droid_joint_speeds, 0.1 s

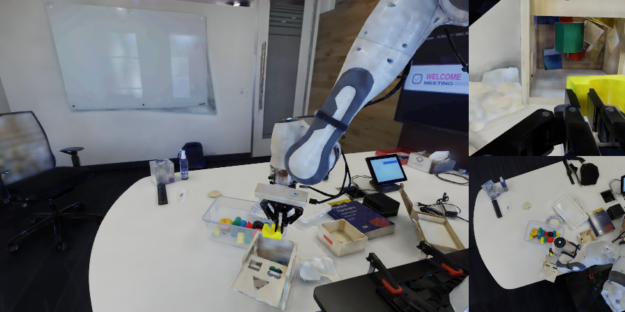R joints 35 20 2 -140 0 158 76, 378 293 202, -4 0 -100, 64 76 -3, 13. Camera -152 611 664, 90 -28 -35, -29 -96 2

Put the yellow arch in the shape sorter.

[0.01, 0.04, -0.01, 0.04, 0.00, -0.04, 0.00, 1.00]
